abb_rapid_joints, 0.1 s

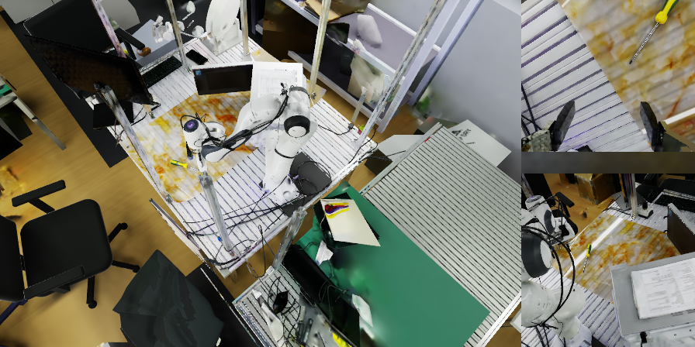R joints 54 -26 -6 -154 -3 127 34, 250 276 239, -2 -2 -100, 88 -47 -1, 75. Camera -579 590 1745, 35 -29 -89, -64 -77 0
MoveAbsJ [53.6,-25.8,-5.6,-154.0,-3.5,126.9,33.6], vmax, fine, tool0;
g_MoveTo 75.2;

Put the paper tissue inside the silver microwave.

MoveAbsJ [55.5,-37.8,-3.9,-158.1,-3.6,120.0,32.1], vmax, fine, tool0;
g_MoveTo 81.4;
